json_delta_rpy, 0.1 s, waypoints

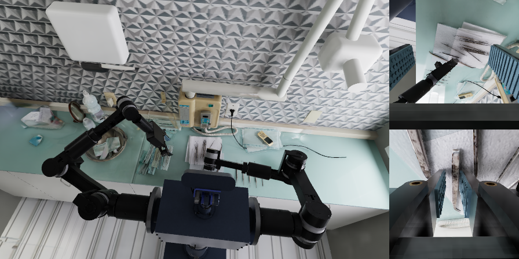R 452 -83 21, 55 -18 -81, 30 95 -1, 16. L 357 195 294, 12 -36 -93, 96 28 1, 83. Camera -196 30 1298, 56 4 -83, 10 -100 2

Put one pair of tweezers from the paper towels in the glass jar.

{"right": {"position": {"x": -0.6, "y": 0.0, "z": -0.2}, "rotation": {"roll": 0.2, "pitch": 0.2, "yaw": -0.1}, "grip": 0.02}, "left": {"rotation": {"roll": 0.0, "pitch": -0.1, "yaw": -0.5}, "grip": 1.00}}
